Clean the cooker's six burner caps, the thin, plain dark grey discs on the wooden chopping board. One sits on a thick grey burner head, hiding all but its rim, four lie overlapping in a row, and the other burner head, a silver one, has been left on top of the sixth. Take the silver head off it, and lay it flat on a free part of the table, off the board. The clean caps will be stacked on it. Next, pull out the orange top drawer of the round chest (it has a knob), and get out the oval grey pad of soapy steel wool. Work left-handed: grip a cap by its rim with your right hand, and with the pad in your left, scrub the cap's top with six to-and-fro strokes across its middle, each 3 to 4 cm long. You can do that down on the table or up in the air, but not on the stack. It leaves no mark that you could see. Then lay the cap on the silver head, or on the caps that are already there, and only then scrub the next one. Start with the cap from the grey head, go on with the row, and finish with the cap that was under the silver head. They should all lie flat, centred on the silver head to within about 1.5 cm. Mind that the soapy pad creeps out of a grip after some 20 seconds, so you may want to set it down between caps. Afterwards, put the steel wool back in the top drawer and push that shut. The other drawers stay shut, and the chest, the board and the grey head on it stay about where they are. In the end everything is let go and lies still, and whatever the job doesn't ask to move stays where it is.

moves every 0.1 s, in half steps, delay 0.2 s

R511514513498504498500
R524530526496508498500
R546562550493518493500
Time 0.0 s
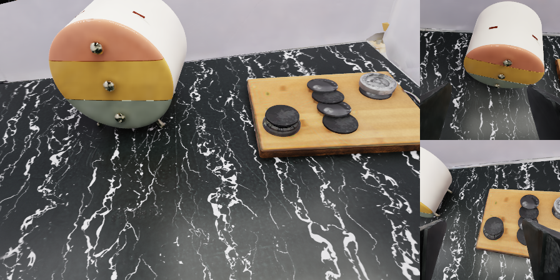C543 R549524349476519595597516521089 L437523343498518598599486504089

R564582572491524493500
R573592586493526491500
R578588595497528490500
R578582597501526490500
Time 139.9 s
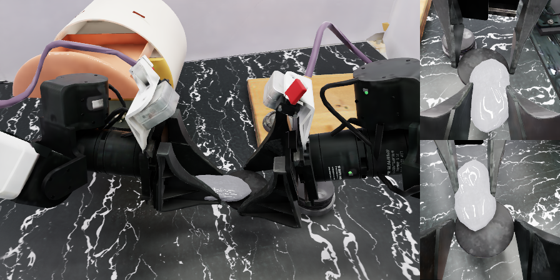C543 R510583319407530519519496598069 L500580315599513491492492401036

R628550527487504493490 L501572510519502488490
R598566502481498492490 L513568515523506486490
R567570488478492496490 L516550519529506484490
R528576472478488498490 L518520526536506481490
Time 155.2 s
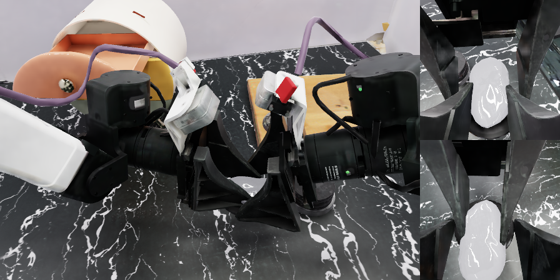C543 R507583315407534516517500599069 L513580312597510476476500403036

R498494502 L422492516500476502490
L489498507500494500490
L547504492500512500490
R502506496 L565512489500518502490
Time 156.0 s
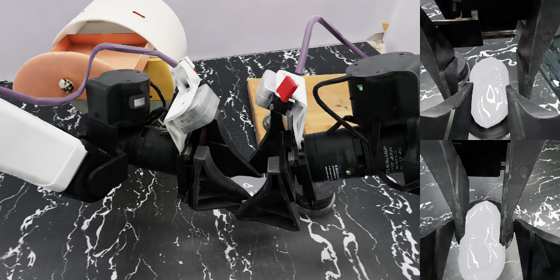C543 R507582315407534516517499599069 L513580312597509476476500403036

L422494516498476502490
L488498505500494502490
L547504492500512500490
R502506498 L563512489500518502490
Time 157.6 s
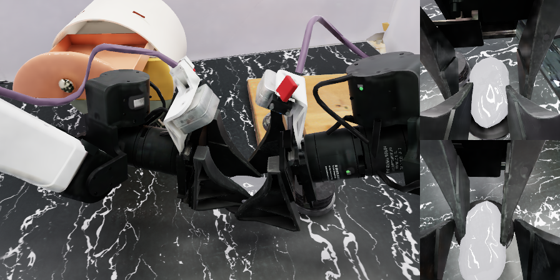C543 R507582315407534516517500599069 L513580312597509476476500403036

L422494516498476502490
L488498503500494502490
L545504492500512502490
R502506498 L563514489498518502490
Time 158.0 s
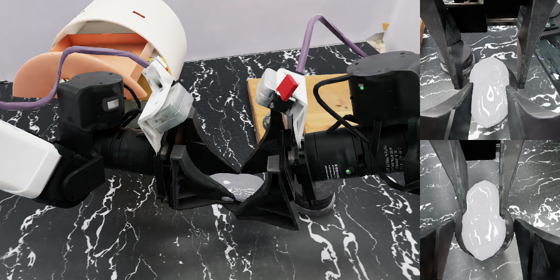C543 R506581315407533517517498599069 L506579313598509483483500401036

R502506498 L563520491498516502490
R502504498 L498516504496498504490
L443508515496482504490
R498496502 L430502518496478504490
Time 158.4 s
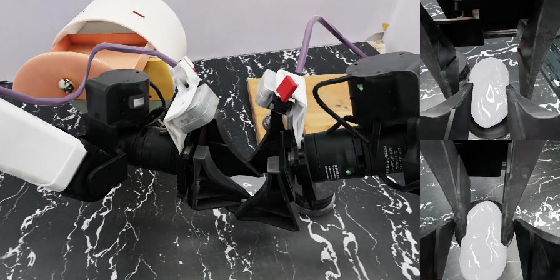C543 R507582315407534516517500599069 L513580312597510476476500403036

R498496502 L431502514496478502490
L457504510496486502490
L476508504496492502490
L484508503496494504490
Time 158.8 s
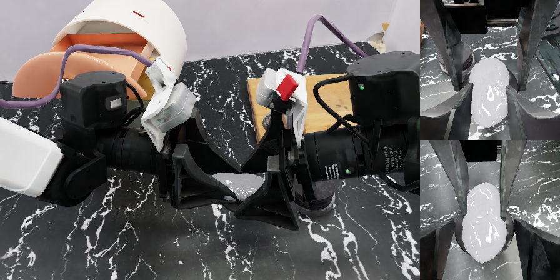C543 R506582315407533516517499599069 L507579313598509483483500402036

L486506503496494504490
L486506501496496504490
L486506501496496502490
L488506501
L490506501
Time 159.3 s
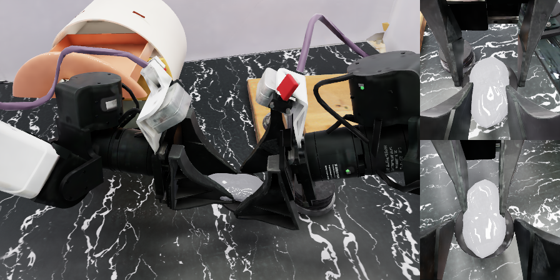C543 R506581315407533516517499599069 L506579313598510484484499401036

L494506501
L496506500
L498504500
L500504500
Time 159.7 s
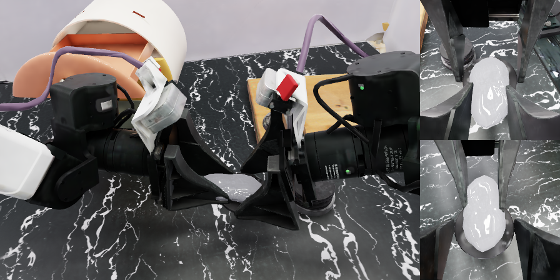C543 R506582315407533516517499599069 L504579314598510485485498401036

hold
R500508500 L500492500
R500516500 L500480500
R500526500 L496472502
R502536500 L494464503
R529536510500504498490 L481470508504494498490
R557536519496506496490 L469474515508490495490
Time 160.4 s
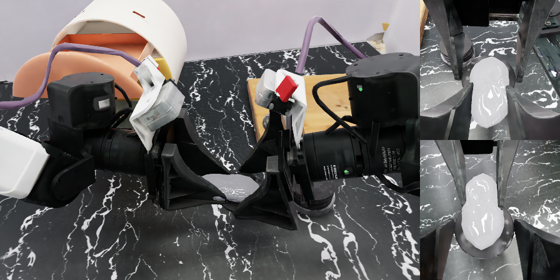C543 R506582315407532516517498599069 L503579314598511486486495401036

R595536534495510494490 L464496519513488491490
R621536542493512493490 L466516519515488489490
R631536537493508493490 L485552515517494489490
R630542525489504493490 L501578514517500489490
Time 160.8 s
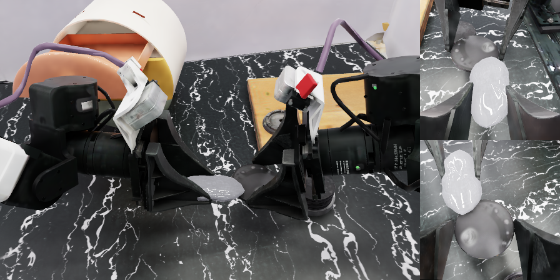C543 R513583322407529524523495597069 L497581315599513492494490401036

R598558500482496495490 L513574517523504490490
R565562487480492496490 L514556519527504486490
R528570474480488498490 L516528523533504485490
R511570469480488500490 L516518525536504483490
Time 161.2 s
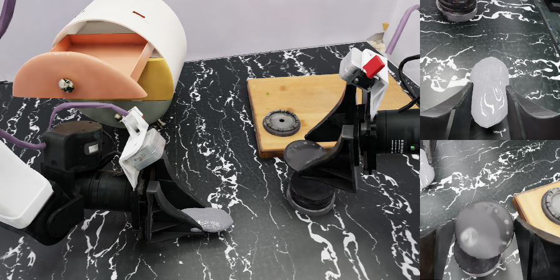C543 R534585333411529535534491594069 L494599313599515495497482402036

R503554470484490501490 L516500521531504487490
R502540472486494501490 L512498519521500492490
R503530468486494501490 L511496517512498495539
R503528468484496501490 L511496517510498497539
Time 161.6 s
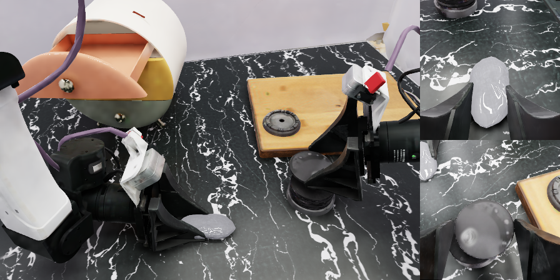C543 R536591333410531531530493595069 L495604314599510493494493400036

R503530466482496500490 L511496515508498497533
R503530466480496500490 L509496515506498499500
R503528468482498500490 L509496515506498499500
R502524472482498500490 L509496513506500499500
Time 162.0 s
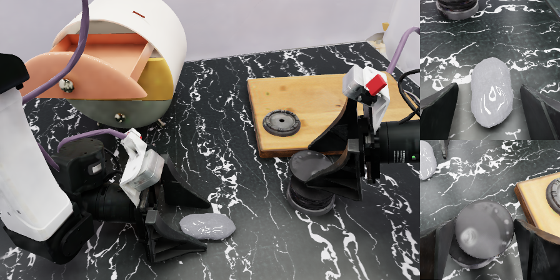C543 R536591333410530530529491595069 L495604314599509494494495400074

R502518480486500501490 L509496513
R501510490492500501490 L507496511
R500504496 L503496506
L500496496502504498500
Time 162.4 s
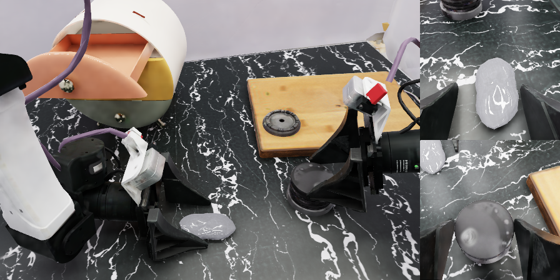C543 R536594329409532527528498596069 L495604316599509495495497400074

L497494488502508498500
R500496504 L496494482502510500500
R500496504 L492494475502514500500
R500496504 L494494475500514500500
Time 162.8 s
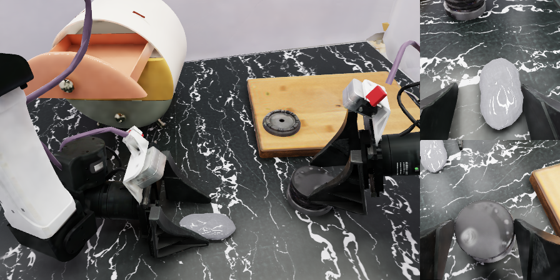C543 R536595329409532527528499596069 L495604317599509496496497400074

R500496502 L494492475498512500500
R500498502 L496492476498512498500
R500498502 L496492478498510498500
R500498502 L496492478498510498500
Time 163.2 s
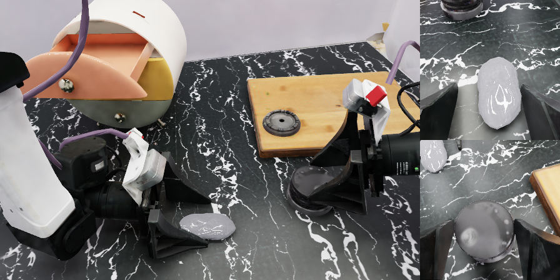C543 R536595329409532527528499596069 L495604316599510494494499400074

L496492478498510498500
L498492480498508498500
L497494486498506500500
L497494492
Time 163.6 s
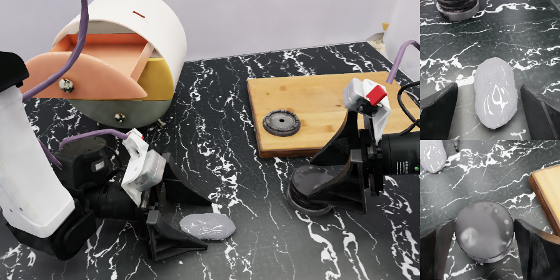C543 R536594329409532527528499596069 L495604315599509492492498400074

L498494498
L500496502
L500496504506500499500
L501496506506498499500
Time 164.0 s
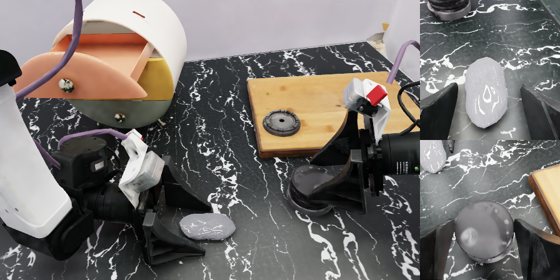C543 R536594329409532527528499596069 L494604312599510489489495401074

L501496506506498499500
L501496506
L501496506
L501496506
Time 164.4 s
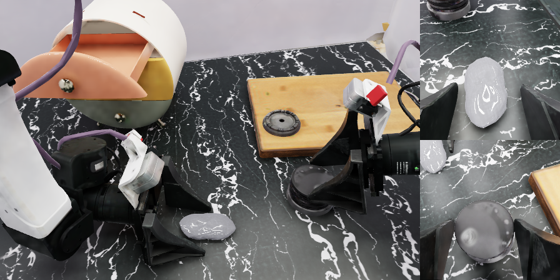C543 R536594329409532527528499596069 L494604312599510489489495401074

L502498504
hold
hold
hold
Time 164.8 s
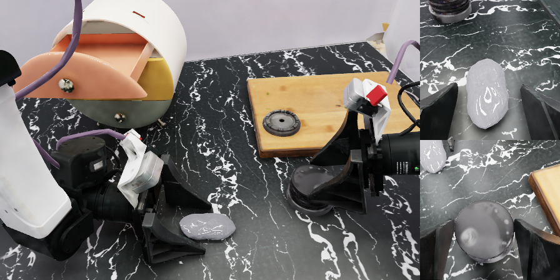C543 R536594329409532527528499596069 L495603313599509489489498401074

hold
hold
hold
hold
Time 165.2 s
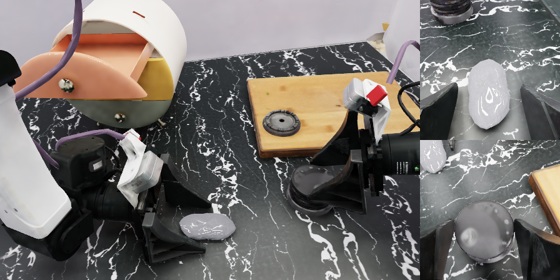C543 R536594329409532527528499596069 L495603313599509490490499401074

hold
R500502500
R500504500
R500502500500500500521
R500502502500500500521
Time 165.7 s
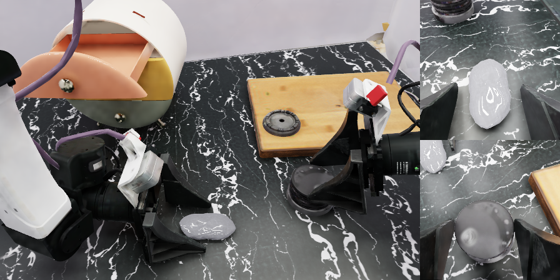C543 R536594329409532527528499596069 L495603313599509490490499400074

R500502502500500500518
hold
R500478500 L500492502499500512500
R500454500 L500484504500498522500
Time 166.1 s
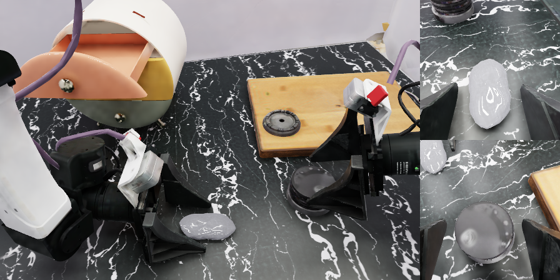C543 R536594329409531527528498596089 L495603313599509490490499400074

R511416513498510498500 L500480504503498536500
R522386530498520498500 L501482508504498545500
R544388548492540497500 L502506502501500556500
R561408559484556495500 L495528494494498566500
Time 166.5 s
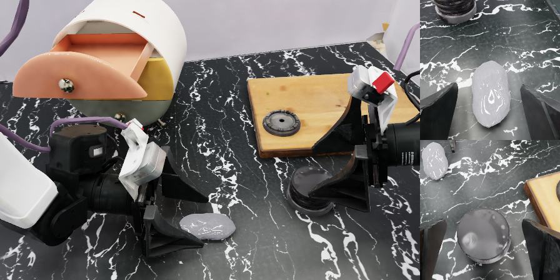C543 R536586331409530529529495596089 L495599314598517492492501400074

R577428569478570494500 L489536487493498580500
R582430579478576494500 L487532487496498590500
R576436573482570495500 L487522491502500597500
R567442566486564495500 L481518492504500599500
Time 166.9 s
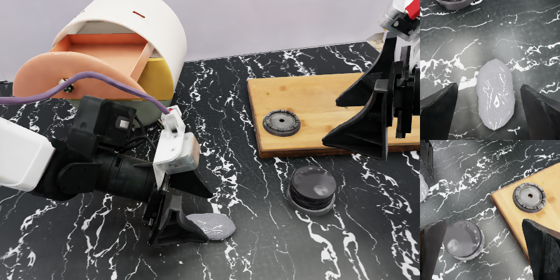C543 R544570339418530548549495587089 L497600315589544493492499400074

R549466542488546495500 L473522492503498585500
R534482525492532497500 L465532491500496570500
R523492514494520496500 L461546491496496550500
R517492509498516496500 L468542493495496532500
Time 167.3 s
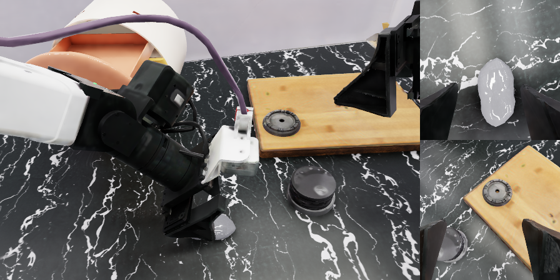C543 R551562348431534564568499573089 L500600315566575494491501400074

R515490509500512496500 L486522501499498516500
R513488509502512496500 L498506506501500506500
R511486509502508496500 L504500504
R507486507502506496500 L504500502
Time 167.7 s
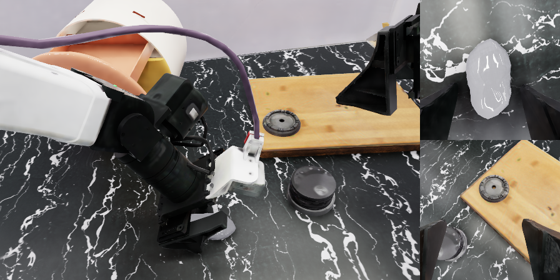C543 R553563348435536566571501570089 L495606313553585494494497400074

R504490504 L504500502
L504500502
L504500502
L504498502
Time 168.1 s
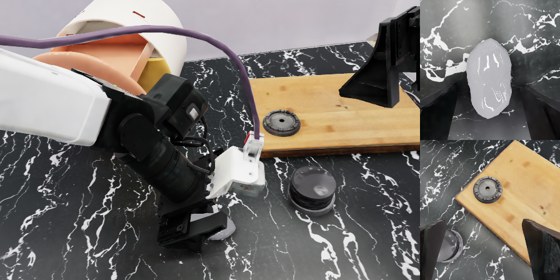C543 R554561349438537569574499567089 L495606314552585495494498400074

hold
hold
hold
hold
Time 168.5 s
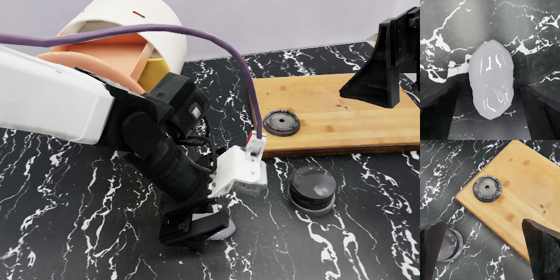C543 R554561349438537569574499567089 L495607314552585495494498400074

L500500498500502500460
L500498498500502500460
L502498498500502500460
L502498500500500498487
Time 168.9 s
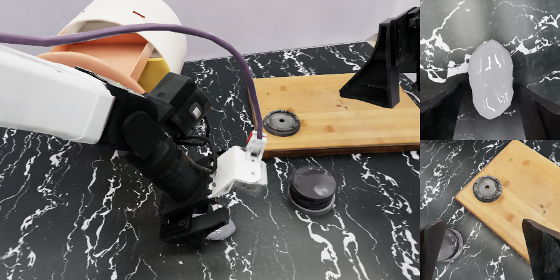C543 R554561349438537569574499567089 L495607314551586494493498400051

L502498500500500498489
L502498502500500498490
L502498502500500498490
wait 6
L502476500
L502452500
L502410502500498498490
L502376504500496496490
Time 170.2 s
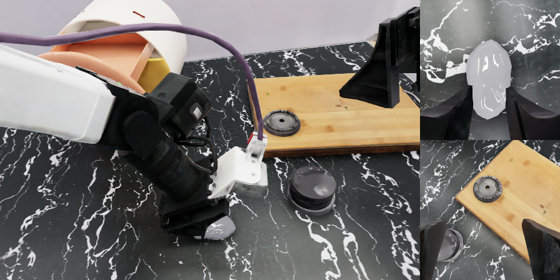C543 R554561349438537569574499567089 L495606314551586494493497400036

L498348522502478494490
L491342537503460492490
L481352559501434490490
L470366576499412490490
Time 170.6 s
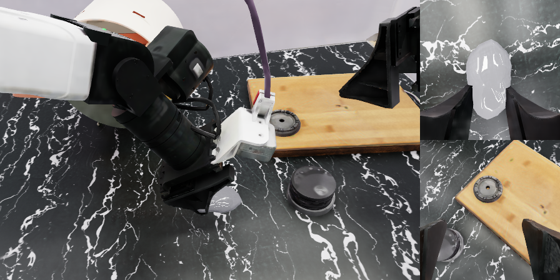C543 R554561349438537569574499567089 L498590318554584498495501400036

L466372589499400490490
L470370598501394486490
L471366604503390484490
L467372608503388484490
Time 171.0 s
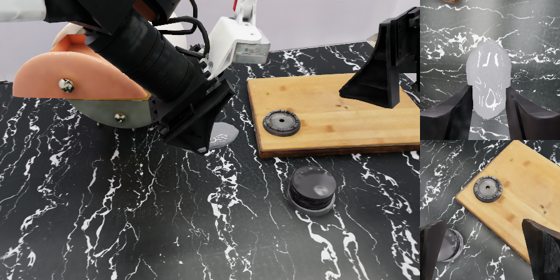C543 R554561349438537569574499567089 L497569330557580519528502404036

L441398603497390488490
L416426595493394491490
L379464576488406499490
L361482559488418503490
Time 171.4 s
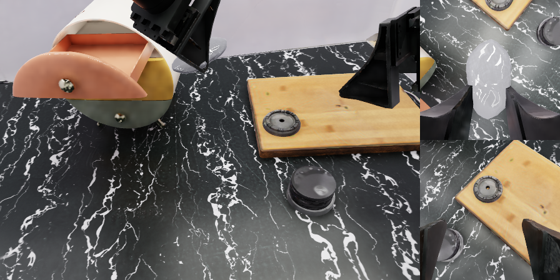C543 R554561349438537569574499567089 L495547346550572548568501426036

L352498544488432505490
L352500538490440505490
L357498534492446505490
L359492534494450505490
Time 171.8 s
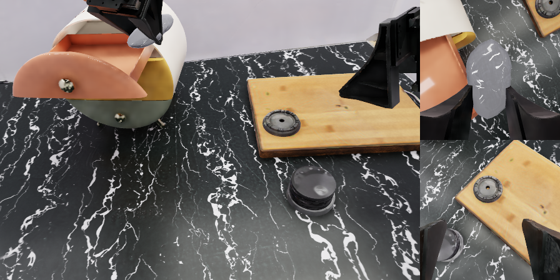C543 R554561349438537569574499567089 L477544356531575558589497455036

L385508528494458505490
L410528523490466505490
L445556511483476507490
L469574505481484506490
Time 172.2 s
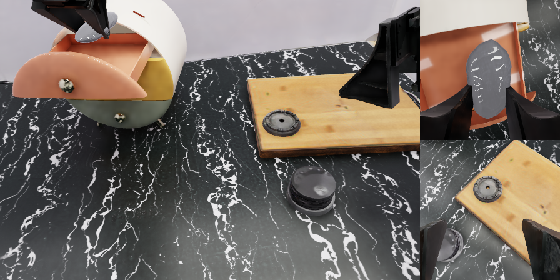C543 R554561349438537569574499567089 L457544361518578560597497475035

L484582499479488506490
L486586497479490506490
L490558503488490505490
L491536507496490506490
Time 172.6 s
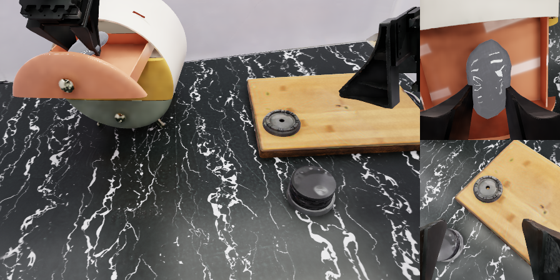C543 R554561349438537569574499567089 L452552362513584553598497480035

L491518509502490504490
L491512507502490502490
L489512507502490502490
L489510507502490502490
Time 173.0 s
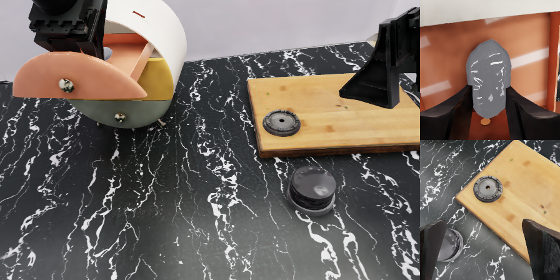C543 R554561349438537569574499567089 L452556361513586549598497480035

L492508505502492502490
L494504505502494502490
L496500504
L496498502
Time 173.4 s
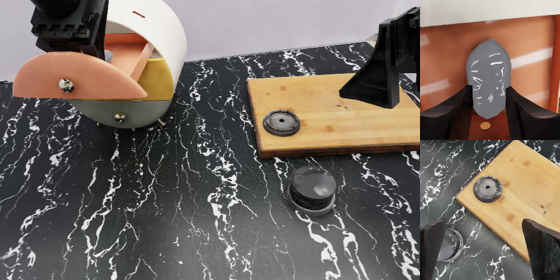C543 R554561349438537569574499567089 L452558362511586550598498482035

hold
hold
hold
L500504498
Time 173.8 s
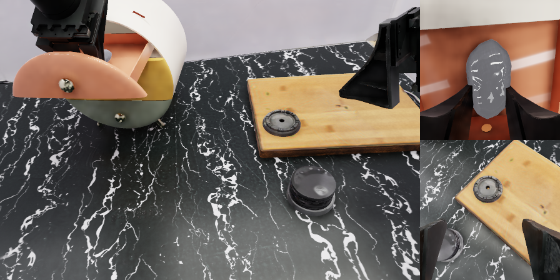C543 R554561349438537569574499567089 L452558362510586551599498484035

L500510498
L500508498500500500536
L500502500502500500536
L500492502504500500529
L500492500
L500468498508498499500
